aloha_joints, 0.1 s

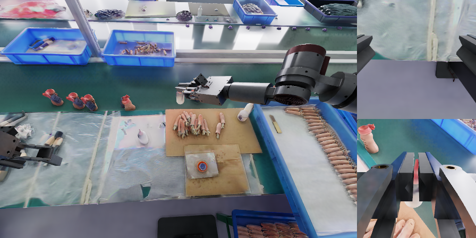R joints -12 85 9 -52 49 32 24, 602 68 156, 60 59 -54, 76 -63 15, 4. L joints 35 48 -66 -113 -79 130 -70, 328 462 151, 3 -2 -100, 3 -100 3, 82. Camera 205 115 563, 53 -6 -85, -5 -100 4
[0.603, 0.833, -1.151, -1.981, -1.376, 2.261, -1.215, 0.99, -0.216, 1.476, 0.156, -0.916, 0.851, 0.557, 0.427, 0.05]

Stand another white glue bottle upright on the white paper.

[0.603, 0.833, -1.151, -1.981, -1.376, 2.261, -1.215, 0.99, -0.291, 1.620, 0.282, -0.779, 0.884, 0.558, 0.256, 0.00]
